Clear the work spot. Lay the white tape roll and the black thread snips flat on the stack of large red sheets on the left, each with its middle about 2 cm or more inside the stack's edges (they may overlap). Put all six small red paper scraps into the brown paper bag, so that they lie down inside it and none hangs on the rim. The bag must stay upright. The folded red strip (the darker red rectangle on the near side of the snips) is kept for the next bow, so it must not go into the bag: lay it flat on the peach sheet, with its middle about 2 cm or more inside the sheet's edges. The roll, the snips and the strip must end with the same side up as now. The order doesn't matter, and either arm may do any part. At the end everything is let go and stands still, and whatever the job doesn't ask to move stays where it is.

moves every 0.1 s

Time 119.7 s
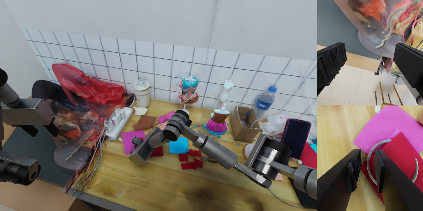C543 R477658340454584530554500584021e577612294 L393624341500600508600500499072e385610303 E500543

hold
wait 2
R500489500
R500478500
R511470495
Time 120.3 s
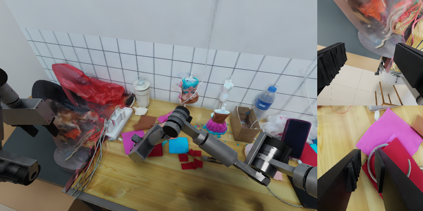C543 R478651339454584529554500584021e577611295 L393624341500600508600500499072e385610303 E500543

R523464490
R532465487501500500516
R539468484501500500516e520509495
R524483491e511507494
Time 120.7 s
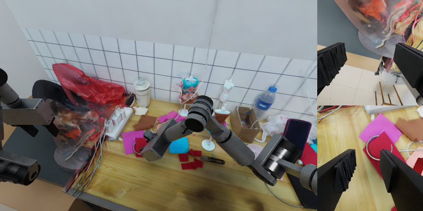C543 R491638333455584530554499584037e583613296 L393624341500600508600500499072e385610303 E500543

R504497499
hold
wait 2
R505503499499499500500e506503498
R519511498496497501500e519509494
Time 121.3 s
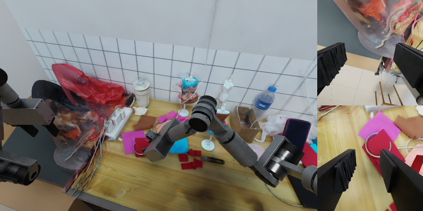C543 R494639333454584528552501585037e587614294 L393624341500600508600500499072e385610303 E500543

R537521496494495501500e535515486
R553528493493494501500e550519478
R566529488493493502500e561518471
R576527484495492502500e569514463
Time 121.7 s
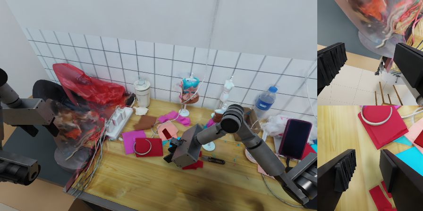C543 R518649328449585514542510590037e608621284 L393624341500600508600500499072e385610303 E500543

R580523480497492502500e571506457
R578516476499492501500e569498455
R572510474501492500500e562491458
R560504475501492500500e552487463
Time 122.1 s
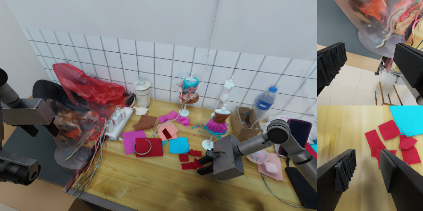C543 R549654317445583507528511595037e634620266 L393624341500600508600500499072e385610303 E500543

R545501479501493499500e537487472
R526500487501496499500e522491483
R509500495e508496494
R502500499
